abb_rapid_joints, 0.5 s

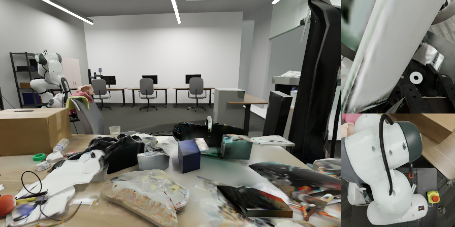R joints 13 25 10 -159 76 135 -9, 144 227 62, -48 61 -64, 74 67 8, 27. Camera 2338 -58 540, -79 58 -22, 59 80 0
MoveAbsJ [12.7,25.1,10.3,-159.2,76.1,135.1,-8.5], vmax, fine, tool0;
g_MoveTo 27.2;

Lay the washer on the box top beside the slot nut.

MoveAbsJ [12.9,24.9,10.4,-159.4,76.4,135.6,-8.6], vmax, fine, tool0;
g_MoveTo 0.2;
